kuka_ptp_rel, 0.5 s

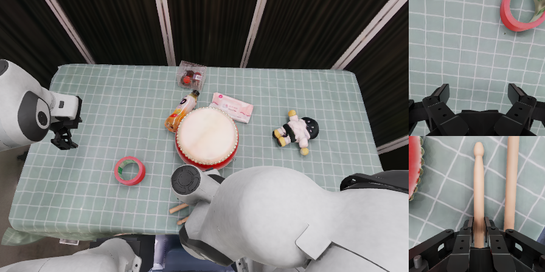R joints 37 1 8 -171 -13 167 79, 203 -40 24, -2 -9 -100, -92 -39 5, 14. L joints 6 -9 12 -151 3 142 58, 403 374 156, 0 0 -100, -100 -5 0, 85. Camera 116 -46 848, 37 -1 -93, -1 -100 1

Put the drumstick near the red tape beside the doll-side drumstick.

R: PTP_REL {A1 0.14, A2 -0.96, A3 0.18, A4 -0.25, A5 1.11, A6 -0.64, A7 -0.86}
R: GRIP(42.2)
L: PTP_REL {A1 -1.01, A2 1.26, A3 -2.25, A4 0.95, A5 0.07, A6 -0.04, A7 -4.84}
L: GRIP(84.8)
